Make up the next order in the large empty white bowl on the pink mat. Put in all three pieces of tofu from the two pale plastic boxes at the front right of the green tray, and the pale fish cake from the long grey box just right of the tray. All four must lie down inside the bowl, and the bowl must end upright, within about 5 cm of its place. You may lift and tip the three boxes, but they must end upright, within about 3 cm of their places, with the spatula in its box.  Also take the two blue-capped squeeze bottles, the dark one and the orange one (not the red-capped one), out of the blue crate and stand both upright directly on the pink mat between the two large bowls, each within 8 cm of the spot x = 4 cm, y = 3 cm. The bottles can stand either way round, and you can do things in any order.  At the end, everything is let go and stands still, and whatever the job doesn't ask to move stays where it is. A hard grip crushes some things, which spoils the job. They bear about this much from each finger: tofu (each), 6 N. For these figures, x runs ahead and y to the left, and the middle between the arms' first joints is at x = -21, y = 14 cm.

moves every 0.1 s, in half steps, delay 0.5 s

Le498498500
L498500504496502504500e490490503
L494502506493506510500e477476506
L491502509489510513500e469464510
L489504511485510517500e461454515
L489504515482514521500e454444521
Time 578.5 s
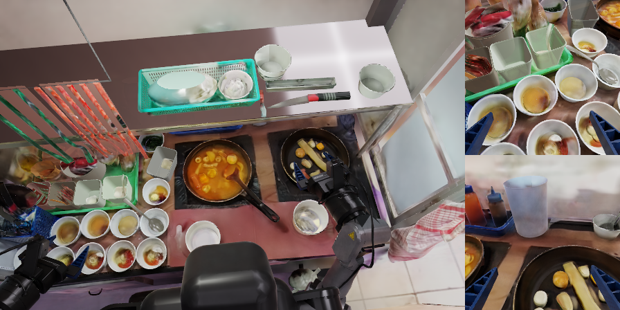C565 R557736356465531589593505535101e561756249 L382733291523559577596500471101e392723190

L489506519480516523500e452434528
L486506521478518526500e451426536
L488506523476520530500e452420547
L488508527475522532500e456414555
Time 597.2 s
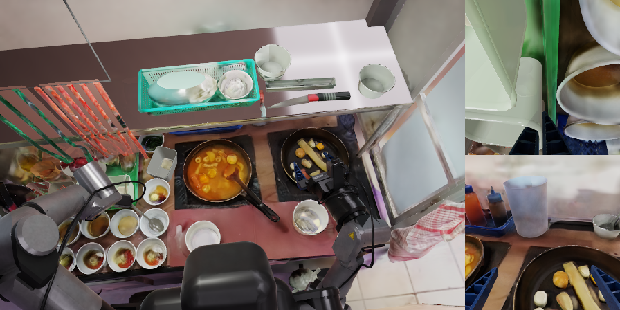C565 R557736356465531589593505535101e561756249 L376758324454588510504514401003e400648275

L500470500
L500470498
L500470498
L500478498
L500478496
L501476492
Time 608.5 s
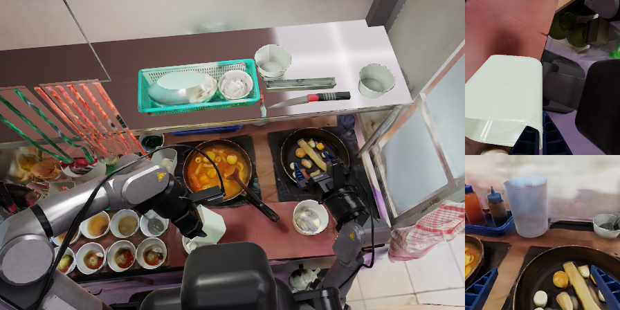C565 R557736356465531589593505535101e561756249 L477726294540587473537458417002e408640271

L477484510508512521498
L488490505505506512498
L498496502
hold
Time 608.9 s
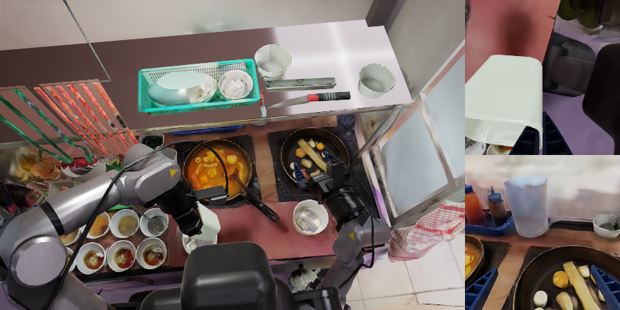C565 R557736356465531589593505535101e561756249 L473723295526593473536465414002e414637271

hold
L494500504e498502500
L473504512504504504498e490502499
L446510524509506509498e478504494
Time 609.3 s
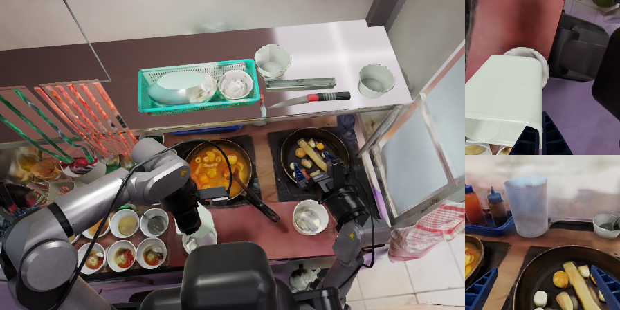C565 R557736356465531589593505535101e561756249 L469721296514596475534472410003e419635270

L419514532511508511498e465506491
L397518536513510515498e457510489
L381520539515510519498e451512486
L367520536514510521498e445514482
L357518535514512523498e442518477
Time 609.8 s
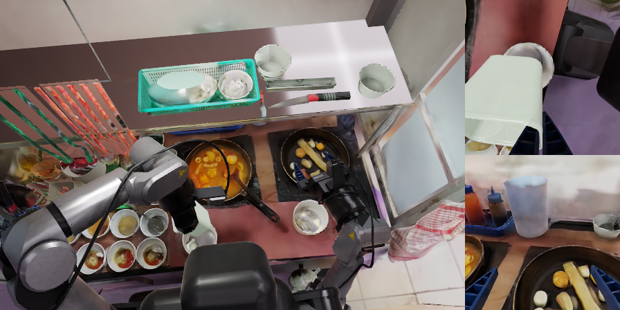C565 R557736356465531589593505535101e561756249 L466722298511597478533475409003e418635270

L353518531514512525498e442520476
L354518525512512527498e442524474
L356516517510514527498e444526474
L367514512508514525498e448526472
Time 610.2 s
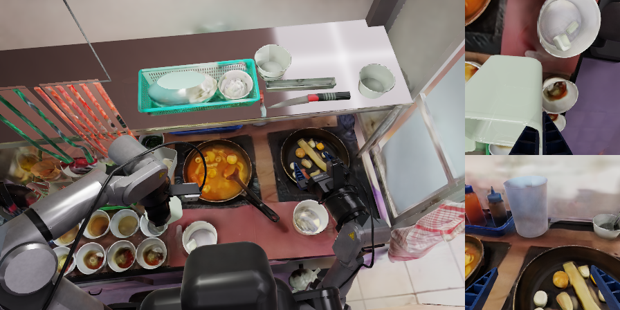C565 R557736356465531589593505535101e561756249 L443725307497599488528490405003e409637267

L377512507506512523498e452526472
L391510504504510522498e458526475
L410510499502508520498e465524479
L428508497503508514498e471520480
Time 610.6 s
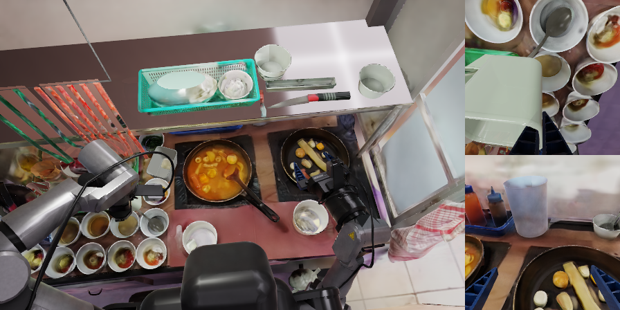C565 R557736356465531589593505535101e561756249 L412728314477597500519505402003e398641263

L448506496501506510498e479516482
L472504498500502506498e489510491
L490502497e496504498
hold
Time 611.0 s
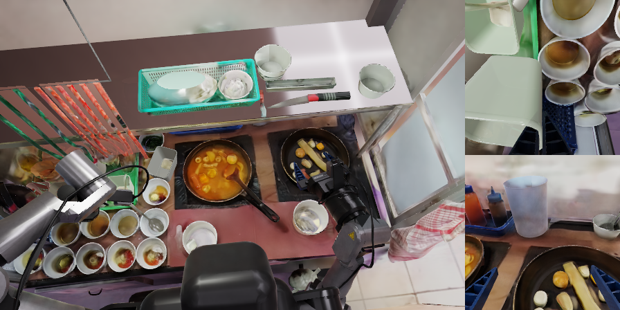C565 R557736356465531589593505535101e561756249 L387730316460591508509513401003e389646257

hold
hold
hold
hold
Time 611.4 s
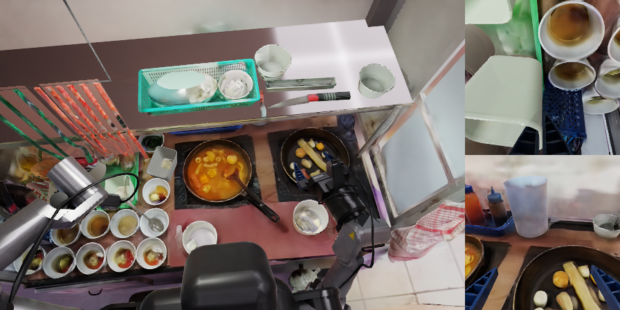C565 R557736356465531589593505535101e561756249 L378731316454588510505514401003e385649255

hold
L500510506
L499522512
L497526514
L497526514
L497526514e524486522
L499526514e526484522
L497514510
L499518508
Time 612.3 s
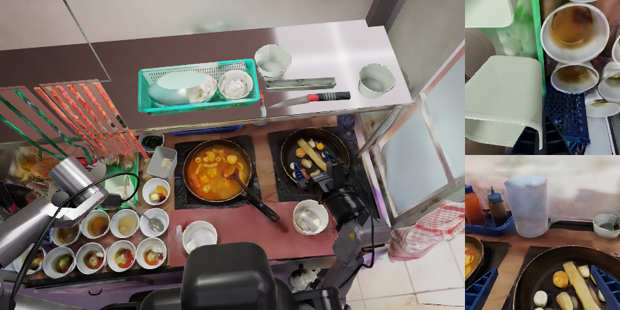C565 R557736356465531589593505535101e561756249 L377734318455588510504514401003e386649257

L500526506
L497530508
L497530508
L499526508
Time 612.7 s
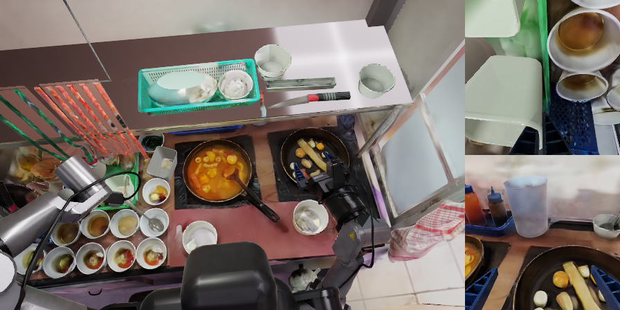C565 R557736356465531589593505535101e561756249 L377738321454588510504514401003e389648261

L500524506
L500522506
L500520504
L500518504
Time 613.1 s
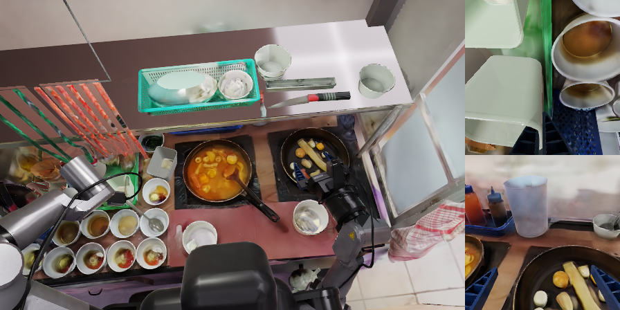C565 R557736356465531589593505535101e561756249 L377743322454588510504514401003e390648264

L502516504
L502516502
L502514502
L502512502
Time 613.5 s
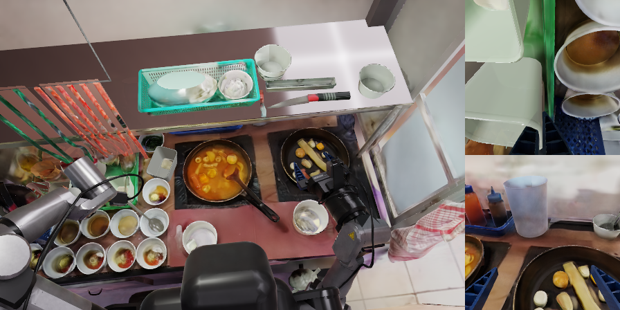C565 R557736356465531589593505535101e561756249 L376748323454588510505513401003e391650267

L502512502
L500510502
L500510502
L502510502
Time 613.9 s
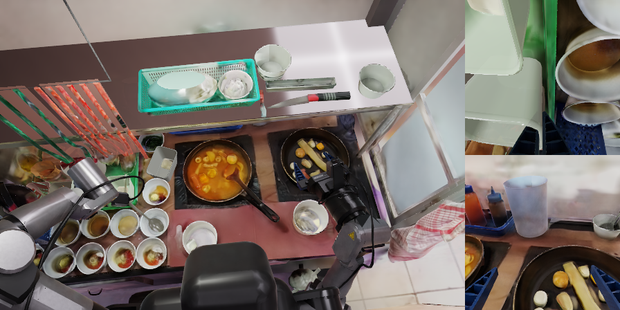C565 R557736356465531589593505535101e561756249 L376751324454588510505514401003e392651269

L502508502
L502508502
L502508502
L502508502
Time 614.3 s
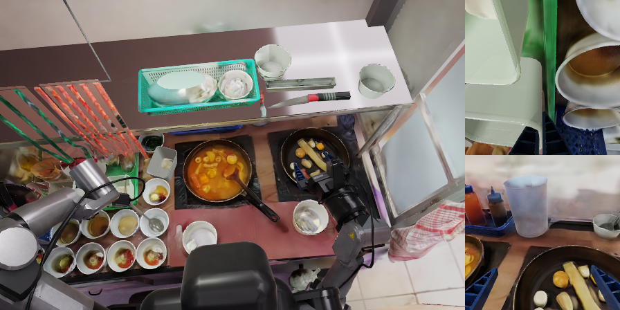C565 R557736356465531589593505535101e561756249 L376753324454588510504513401003e392651270

L500508502
L500508502
L502508502
L502508502
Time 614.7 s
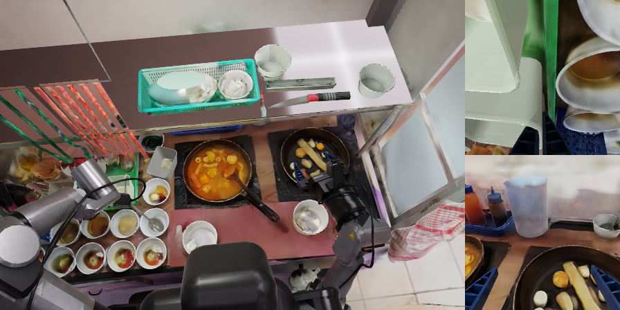C565 R557736356465531589593505535101e561756249 L376755324454588510505513401003e393652271

L502508502
L502506502
hold
hold
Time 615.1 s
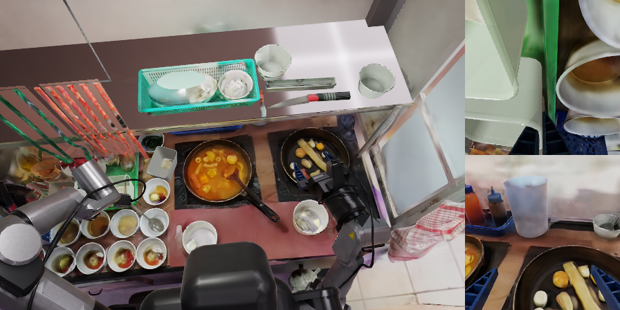C565 R557736356465531589593505535101e561756249 L376756324454588510505513401003e393652272

hold
hold
hold
hold
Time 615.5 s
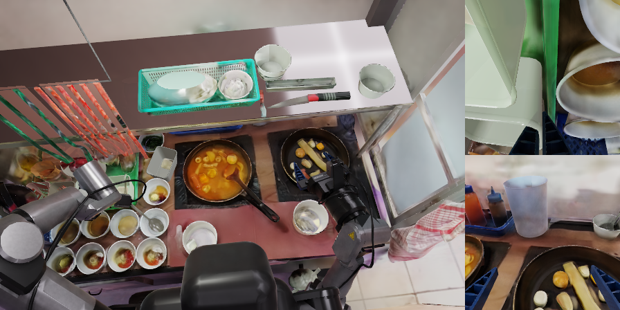C565 R557736356465531589593505535101e561756249 L376757324454588510505513401003e393653272

L500500500500500500520
L500500500500500500520
L500500500500500500513
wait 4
L504490498
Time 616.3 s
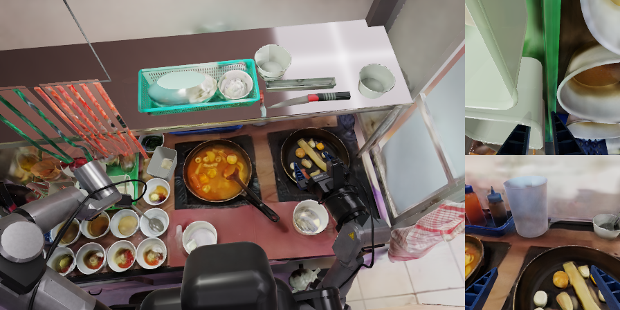C565 R557736356465531589593505535101e561756249 L376757325454588510505513401021e393653273

L508478497
L512472497
L512472497
L514472497
L512478497
L510478497
L510474497
